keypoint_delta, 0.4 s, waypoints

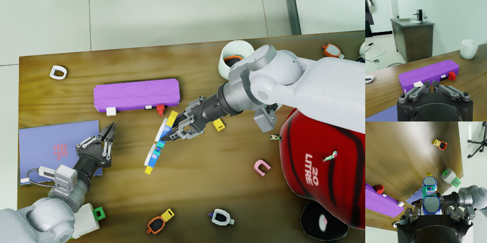R -34 1024 276, -71 67 -20, -28 -53 -80, 42. L -172 1149 327, 37 41 84, 92 -4 -39, 7. Camera 1229, 0 96 28, 100 0 0

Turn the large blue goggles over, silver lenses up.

R485518479510493451517532541 L522542503427509522432507505
